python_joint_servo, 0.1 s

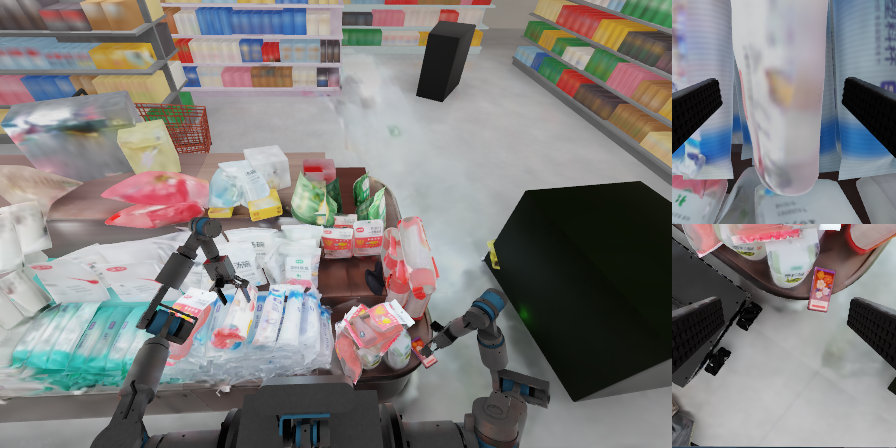R joints 142 -48 -94 -116 72 141 2, 337 -405 447, 21 6 -98, 59 -80 7, 93. L joints -158 -78 130 -55 -65 117 153, 508 312 471, -29 -22 -93, 7 97 -25, 92. Camera -91 -35 1520, 70 -3 -72, -4 -100 1
right.servo_j([2.483, -0.832, -1.640, -2.029, 1.248, 2.453, 0.027])
right.gripper.move(0.093)
left.servo_j([-2.752, -1.369, 2.273, -0.960, -1.135, 2.048, 2.665])
left.gripper.move(0.092)

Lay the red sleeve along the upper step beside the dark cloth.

left.servo_j([-2.713, -1.390, 2.242, -0.965, -1.087, 2.046, 2.676])
left.gripper.move(0.093)
